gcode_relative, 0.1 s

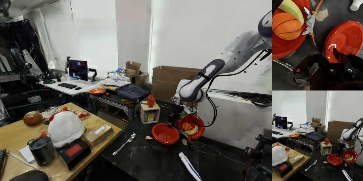R 590 -59 64, 0 29 -96, -1 96 29, 42. Camera 323 524 565, 70 -62 -36, -66 -75 1

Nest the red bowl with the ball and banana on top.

G91 G1 X-2.1 Y-1.2 Z12.0 A-1.0 B0.1 C-0.3 S42.1
